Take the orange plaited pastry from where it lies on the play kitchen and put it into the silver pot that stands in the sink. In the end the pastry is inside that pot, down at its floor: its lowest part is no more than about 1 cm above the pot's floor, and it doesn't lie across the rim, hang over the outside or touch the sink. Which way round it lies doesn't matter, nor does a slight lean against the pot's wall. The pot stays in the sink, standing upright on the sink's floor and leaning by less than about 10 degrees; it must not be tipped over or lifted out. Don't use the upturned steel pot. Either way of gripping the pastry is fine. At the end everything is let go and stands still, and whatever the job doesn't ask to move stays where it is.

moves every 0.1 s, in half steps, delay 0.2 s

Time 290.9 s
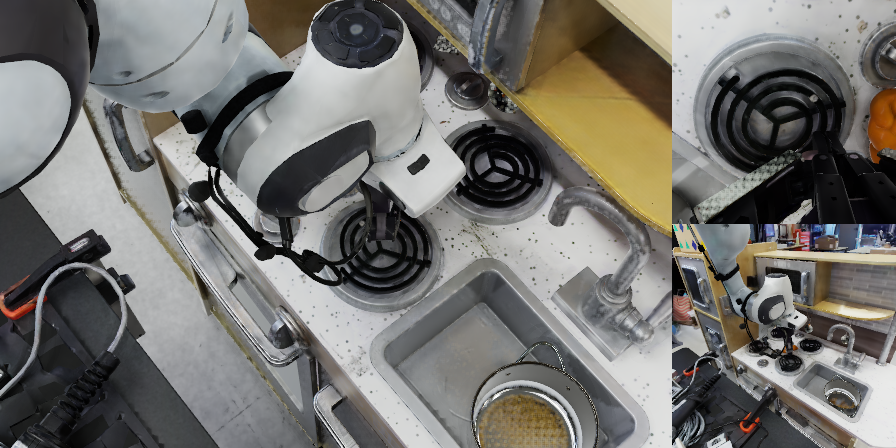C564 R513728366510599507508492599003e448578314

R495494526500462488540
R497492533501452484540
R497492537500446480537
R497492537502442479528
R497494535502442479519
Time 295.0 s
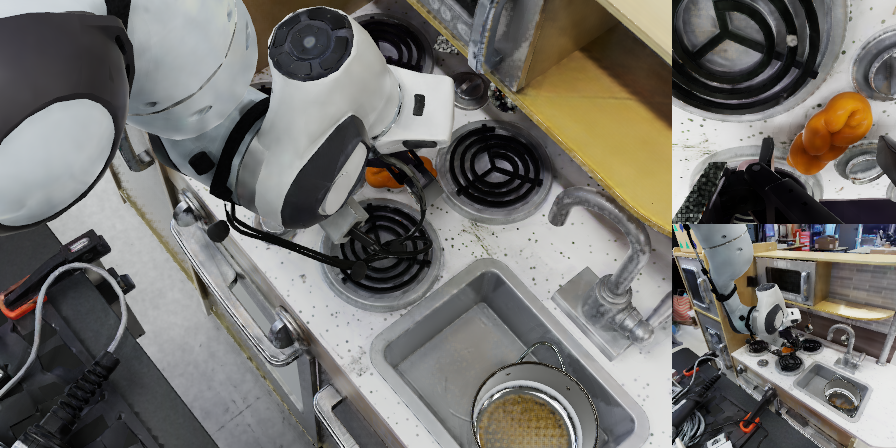C564 R518734382526595519440500580072e450590317

R498506509499502504460
R498506509501502504460
R498506509501502504460
R497506507499502504460
R499506504499502504460
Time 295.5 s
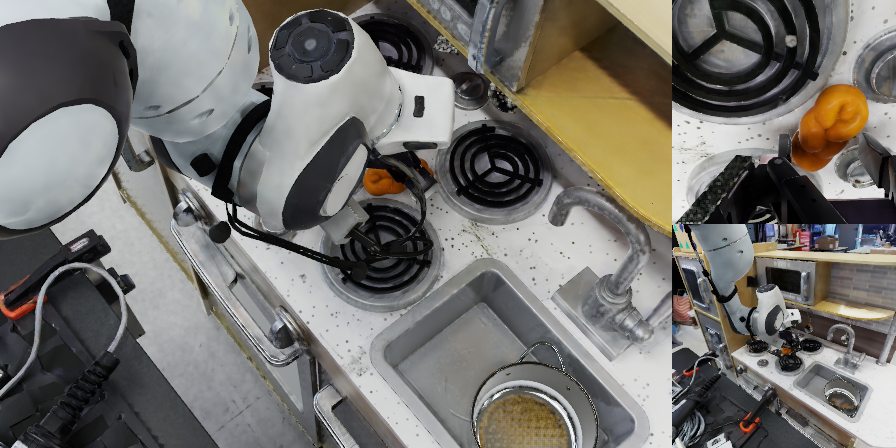C564 R518734383526595520440500580043e450591317

R496506503498500502460
R496506501500500502460
R498506498
R497506496
R497506496
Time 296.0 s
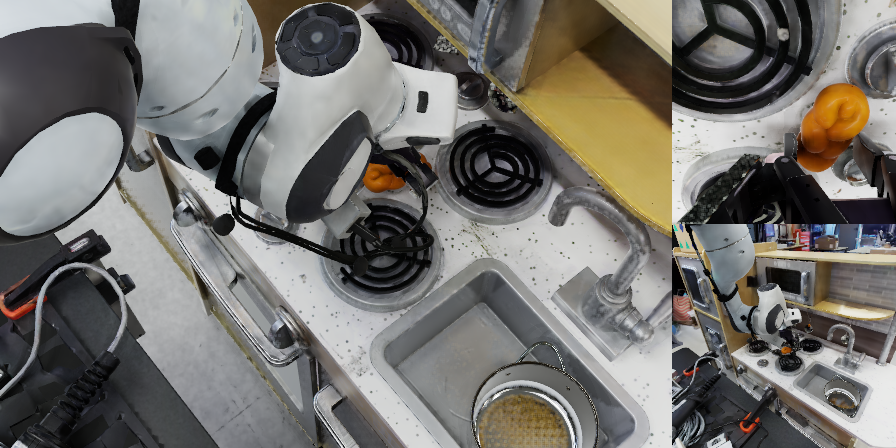C564 R518734384525595519440499580043e450592317

R497506496
R495506497
R495506497
R495506497
R495506497
R497506496
R495506497
R495506497
R495506497
R495506497500500500514
R495506497500500500511
R495506497500500500511
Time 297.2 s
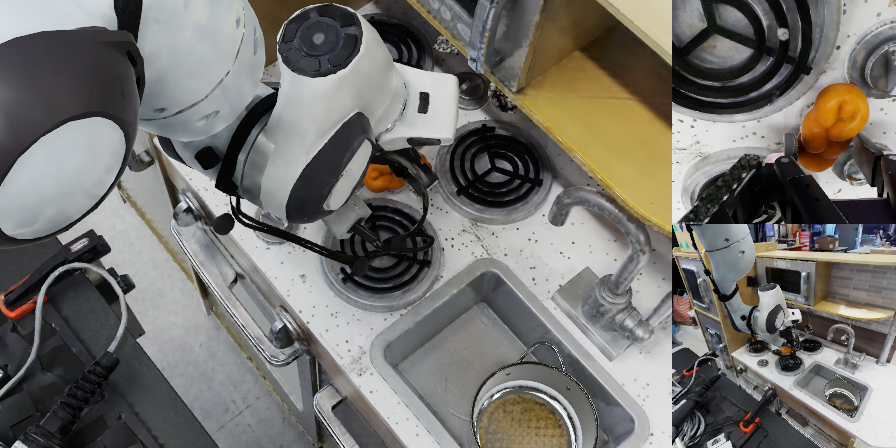C564 R518734384524595520440499580043e451592317

R498504498
R504494501
R507488505
R507488505
R504490501
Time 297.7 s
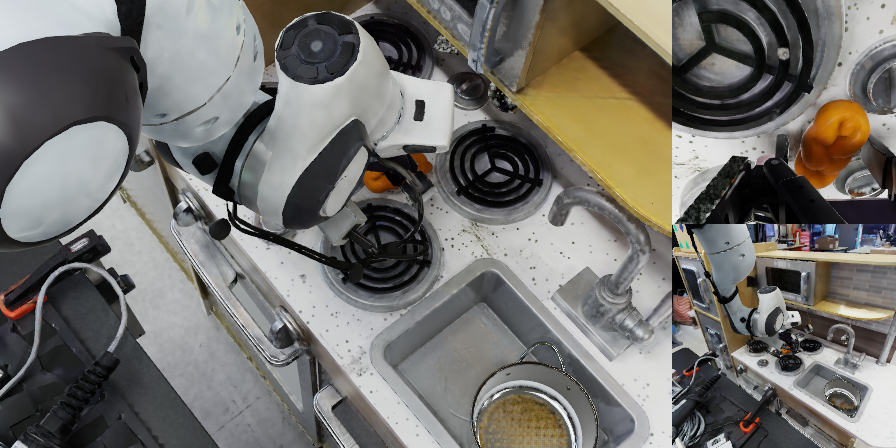C564 R517736383524595519440499580054e451593317

R502492500
R500494498
R500494498
R495498497
R489502494
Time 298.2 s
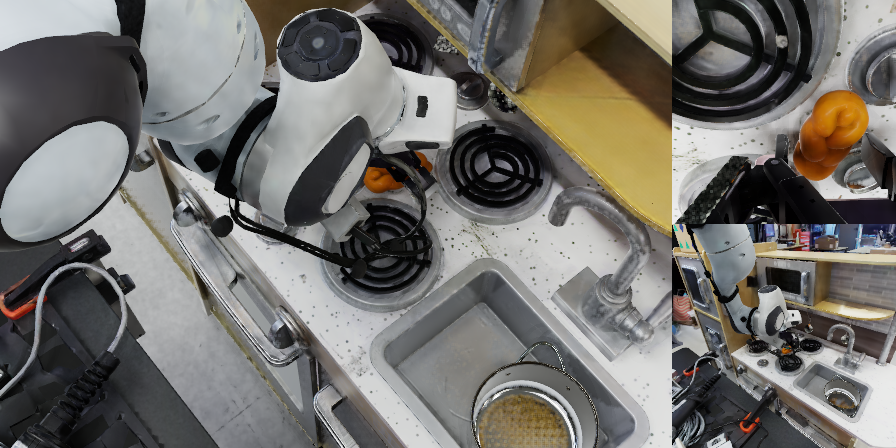C564 R518736384524595520440499580054e451593317

R486504493
R486504493
R486504493
R489502494498500500460
R491500494498500500460
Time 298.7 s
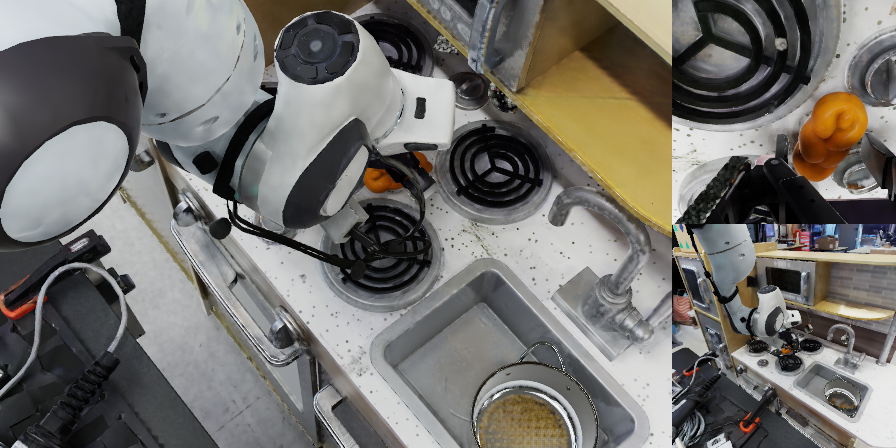C564 R517736384524595520440498580054e451593317

R491500496498500500460
R491500496498500500460
R491500496498500500460
R493500493498500500460
R494502493498500500460
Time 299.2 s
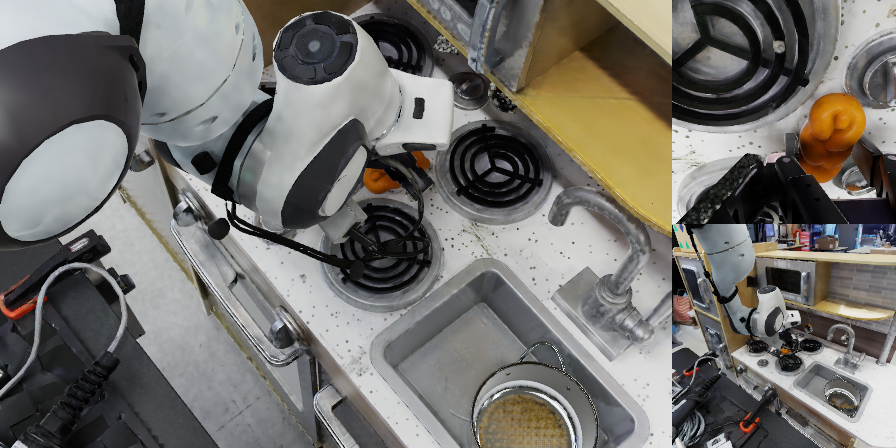C564 R517736384524595520440498580041e451593317

R495502495498500500460
R497502496
hold
hold
hold
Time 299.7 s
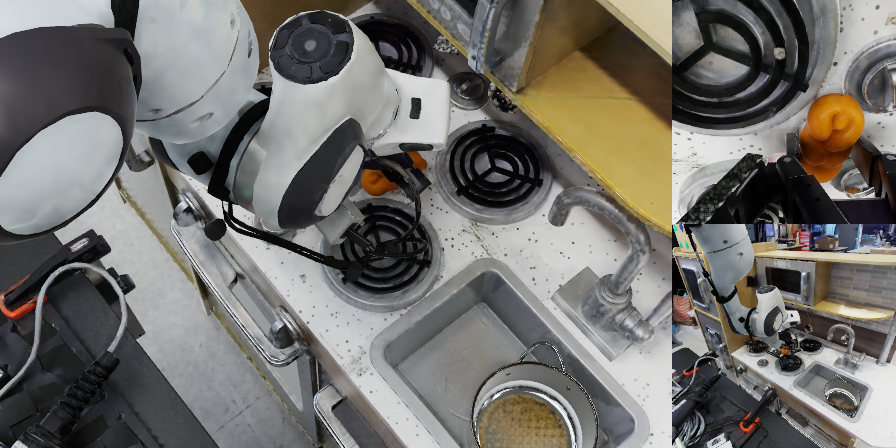C564 R516736383524595519440499580040e450592317

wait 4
R498484498
R497464496
R493444475
R493424455500500500490
R496432429502498498490
R500444410502494498490
R501462398502492498490
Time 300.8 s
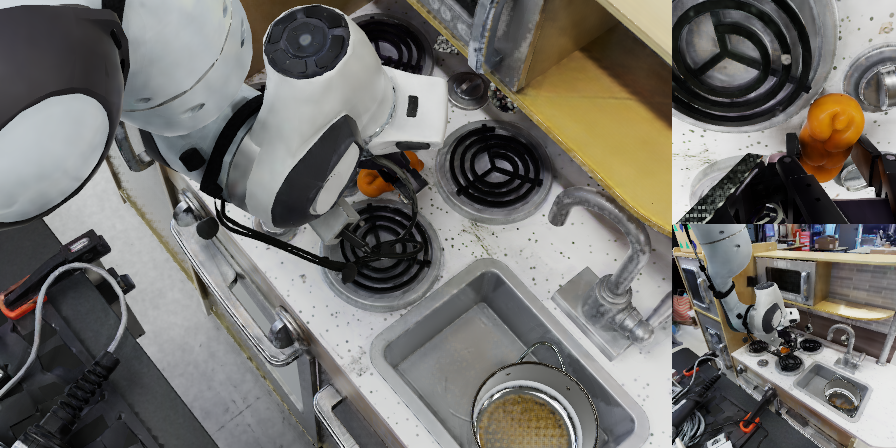C564 R515730379524595518440500580040e450586315

R507476394502490498490
R512482398502488498490
R515484403504486497490
R511484436504488499490
R517484441504486499490
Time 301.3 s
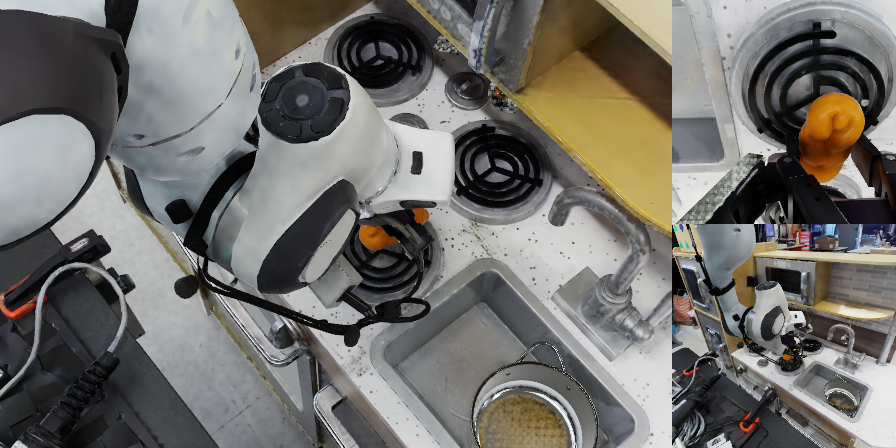C564 R516728359524595517439501579040e453578308

R523482444502486502490
R531482434502484502490
R529482451502488500490
R539482449500486502490
R547480451497486505490
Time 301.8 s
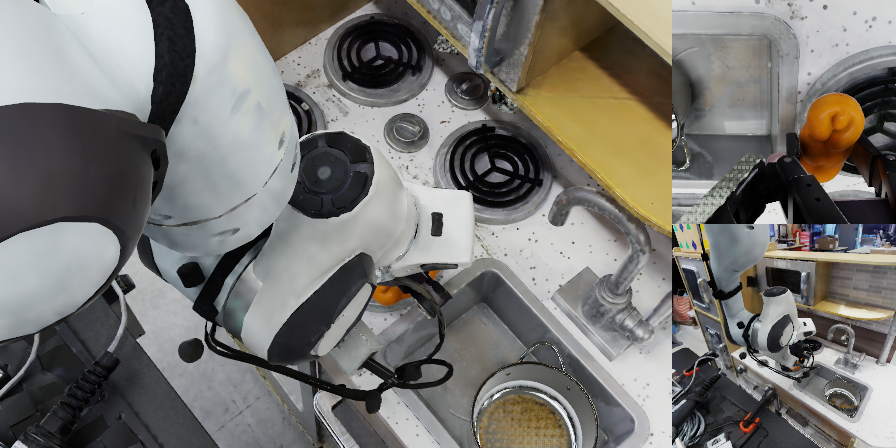C564 R519728344522596517435502576040e459576299

R554480446495484507490
R551480459495486505490
R567480458495486505490
R573482458491484506490
R585482456489482508490
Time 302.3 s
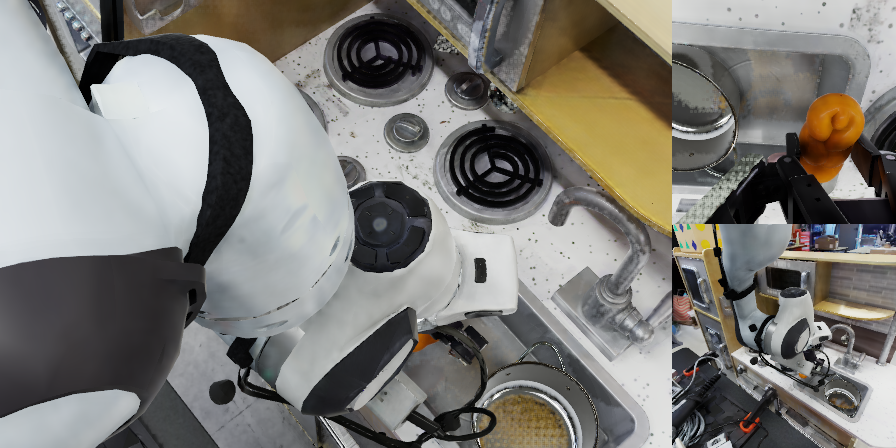C564 R525728333518597514431502572040e465574287

R574484471493486506490
R579486465493486506490
R580492461493486506490
R578496461493484506490
R580500463493486506490
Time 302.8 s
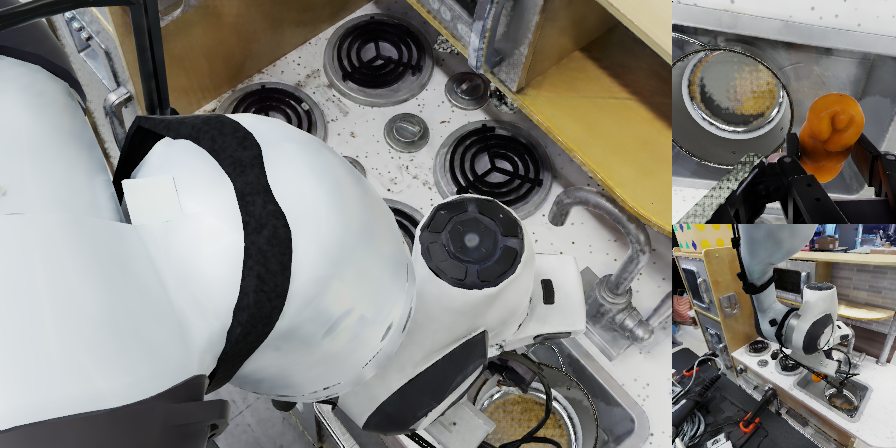C564 R534726324511599508426503567040e468575278

R575506466495488503490
R568510474496490503490
R560510482498490500490
R551510489500492500490
R547510492500494500490
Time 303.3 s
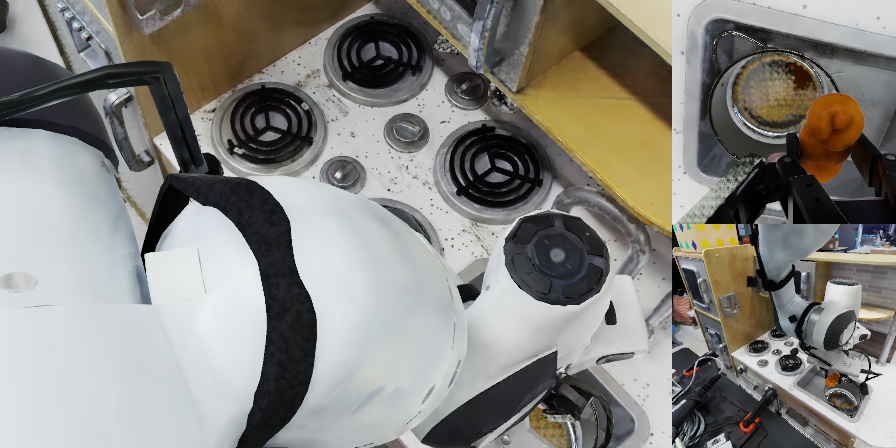C564 R542725316507600504423503563040e470577274

R543510493500494500490
R543510491500494500490
R543512491500494500490
R545512489
R543512491
